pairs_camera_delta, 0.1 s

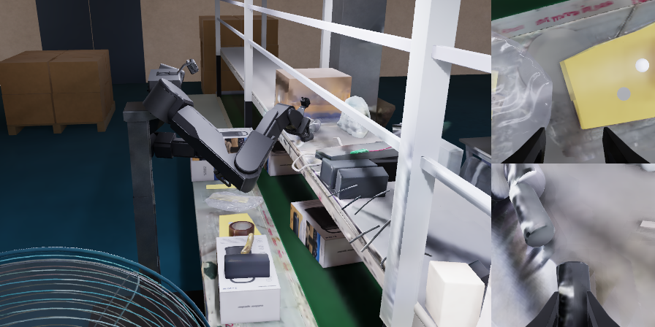R 227 -111 1840, 53 42 74, 72 24 -65, 21. L -73 88 2225, 40 88 27, -12 34 -93, 44. Camera 1011, 0 -94 -34

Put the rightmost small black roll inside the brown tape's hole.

R: position x=-2 y=-10 z=-5 rotation rx=-0.1 ry=-0.1 rz=+0.1 grip=-21 | L: position x=+0 y=+0 z=+0 rotation rx=+0.0 ry=+0.0 rz=+0.0 grip=+1
